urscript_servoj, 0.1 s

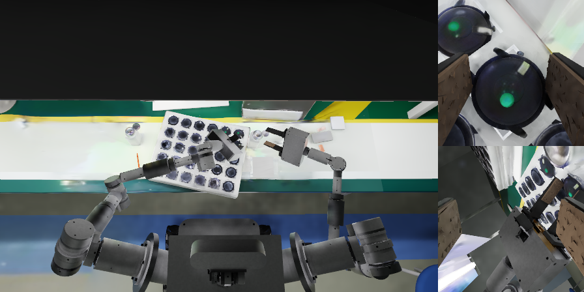R joints 94 -105 -69 -99 77 71 45, 457 -201 199, 48 82 -30, -53 0 -85, 64. L joints 42 103 -41 -80 -26 61 -28, 467 -75 82, 32 -50 -80, -78 -62 7, 47. Camera 13 31 1369, 32 -2 -95, 0 -100 2
servoj([1.6343, -1.8252, -1.2017, -1.7272, 1.3358, 1.2420, 0.7929]) # right
rq_move(46) # right
servoj([0.7334, 1.8043, -0.7096, -1.3983, -0.4561, 1.0625, -0.4919]) # left
rq_move(100) # left

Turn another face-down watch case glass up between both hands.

rq_move(44) # right
servoj([0.7654, 1.8233, -0.7945, -1.4407, -0.4614, 1.0949, -0.6323]) # left
rq_move(141) # left
